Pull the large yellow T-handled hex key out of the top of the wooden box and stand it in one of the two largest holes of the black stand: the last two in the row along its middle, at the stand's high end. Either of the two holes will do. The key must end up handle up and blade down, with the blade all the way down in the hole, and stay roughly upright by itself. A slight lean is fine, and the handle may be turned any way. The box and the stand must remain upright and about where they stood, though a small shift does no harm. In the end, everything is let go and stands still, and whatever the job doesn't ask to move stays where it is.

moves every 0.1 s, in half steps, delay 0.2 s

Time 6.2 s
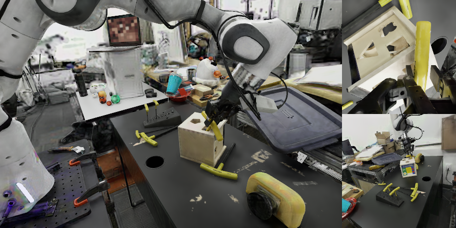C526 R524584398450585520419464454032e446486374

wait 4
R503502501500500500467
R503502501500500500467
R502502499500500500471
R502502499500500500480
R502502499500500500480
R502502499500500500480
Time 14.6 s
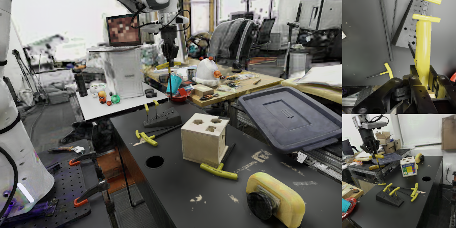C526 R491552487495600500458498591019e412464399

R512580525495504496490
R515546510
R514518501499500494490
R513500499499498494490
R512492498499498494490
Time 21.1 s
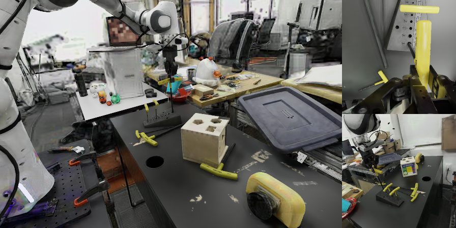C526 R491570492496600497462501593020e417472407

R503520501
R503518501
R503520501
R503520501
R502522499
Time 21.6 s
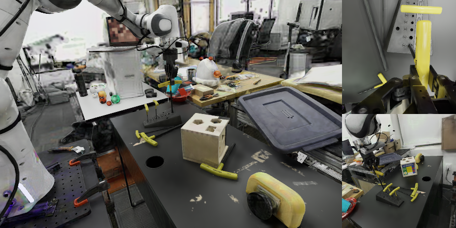C526 R491574492496600497462501593020e417473408

R500524500
R500524500
R499524498
R499524498
R498524497
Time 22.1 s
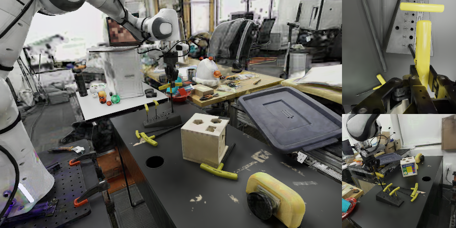C526 R492578493496600497462502593020e418475409

R498524497
R498524497
R497524495
R500500500500500500490
hold
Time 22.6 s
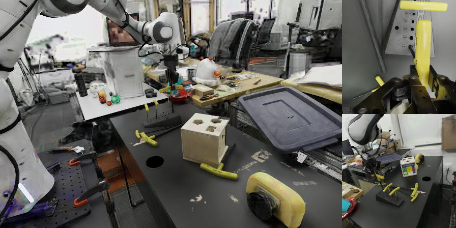C526 R492581493496600497462502593020e419476410

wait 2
R500500500500500500540
R500500500500500500540
R500500500500500500539
R499502498500500500531
R499502498500500500522
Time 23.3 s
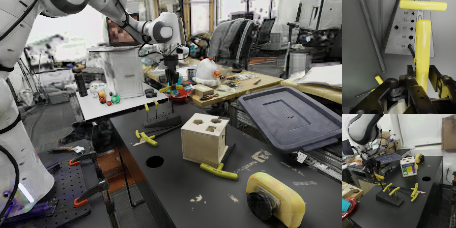C526 R492580493496600497462501593037e419476410

R499504498500500500514
R499504498500500500505
R499502498
hold
hold
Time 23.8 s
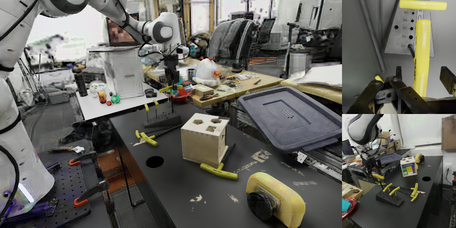C526 R492580493496600497462501593059e418475409

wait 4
R499480498
R499460498
R499422498
R498388497
R497380495
R494386494
R494424494
R494460494
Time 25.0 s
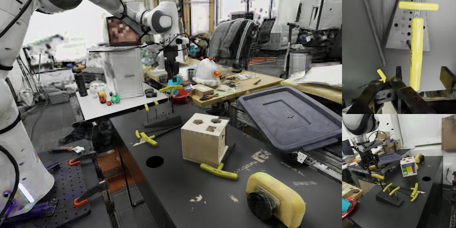C526 R493566494497600498462501593059e417473408

R495486496
R497496495
R497498495
R498498497
R499496498
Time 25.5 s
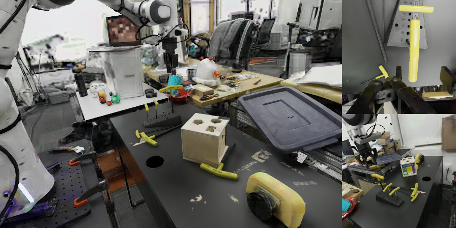C526 R492561493497600498462501593059e416471406

hold
R501496502
hold
hold
hold
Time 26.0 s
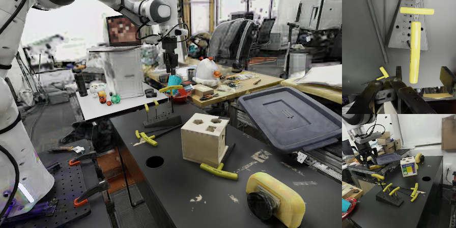C526 R492560493496600497462501593059e416471406

hold
hold
hold
hold
hold
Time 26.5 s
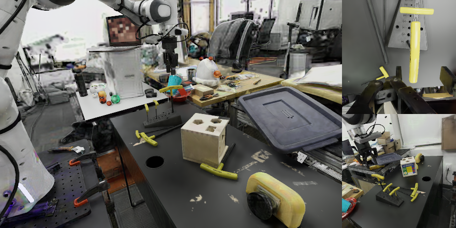C526 R492560493496600497462501593059e416471406

hold
hold
hold
hold
hold
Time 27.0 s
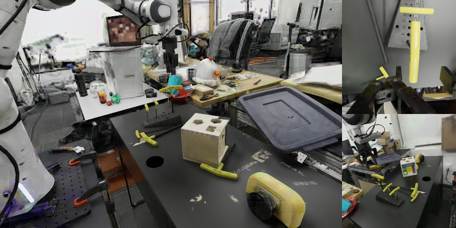C526 R492561493496600497462501593059e416471406

hold
hold
hold
hold
hold
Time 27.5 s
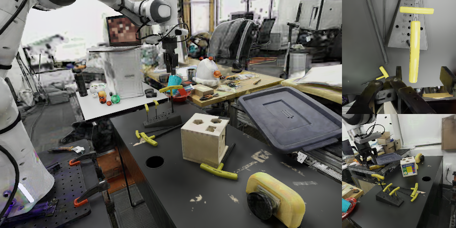C526 R492561493496600497462501593059e416471406

done
